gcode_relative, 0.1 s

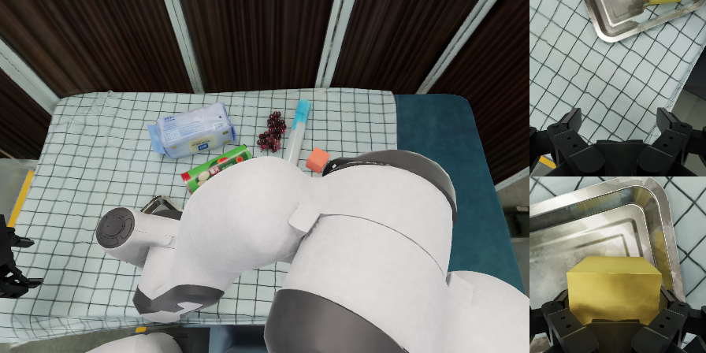R 242 230 33, 0 0 -100, -82 -57 0, 85. L 213 492 168, 9 -15 -99, -87 -49 -1, 85. Camera 116 -16 845, 41 1 -91, 0 -100 -1

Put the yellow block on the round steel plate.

T1 G91 G1 X-0.2 Y0.4 Z-0.2
